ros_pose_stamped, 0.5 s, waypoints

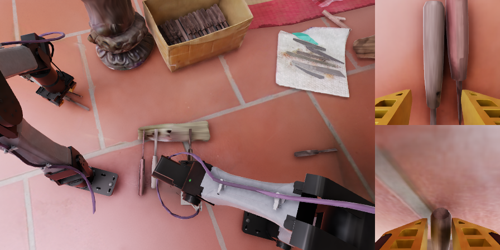R 111 -11 20, 37 8 -93, -25 97 -1, 18. L 247 480 26, 6 17 -98, 98 -22 2, 42. Camera -5 -6 709, 35 5 -94, 24 -97 3
right_pose: {position: {x: 0.1115, y: -0.0110, z: 0.0199}, orientation: {x: -0.123, y: 0.974, z: 0.018, w: 0.190}}
right_gripper: {position: 0.0177}
left_pose: {position: {x: 0.2469, y: 0.4800, z: 0.0258}, orientation: {x: -0.778, y: -0.622, z: -0.077, w: 0.048}}
left_gripper: {position: 0.0416}

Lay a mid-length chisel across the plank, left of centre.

right_pose: {position: {x: 0.1122, y: -0.0116, z: 0.0486}, orientation: {x: -0.123, y: 0.973, z: 0.017, w: 0.193}}
right_gripper: {position: 0.0228}
left_pose: {position: {x: 0.2441, y: 0.4779, z: 0.0249}, orientation: {x: -0.780, y: -0.621, z: -0.058, w: 0.051}}
left_gripper: {position: 0.0424}
